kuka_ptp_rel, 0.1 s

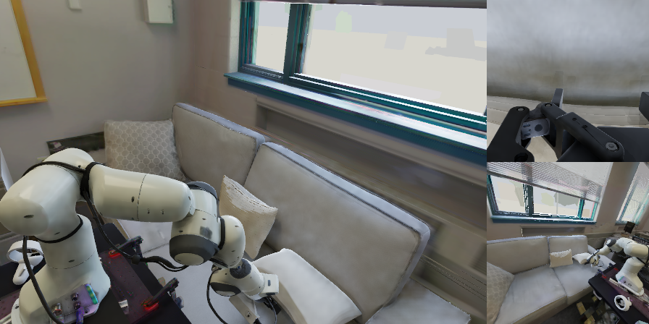R joints -39 96 22 -83 5 204 -50, 577 -191 18, 48 -3 -88, 6 100 -1, 79. Camera -63 -677 1059, 61 65 -45, 74 -67 4

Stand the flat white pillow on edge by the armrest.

PTP_REL {A1 -0.14, A2 -0.07, A3 -0.04, A4 -0.05, A5 -0.35, A6 -0.21, A7 -0.01}
GRIP(78.9)
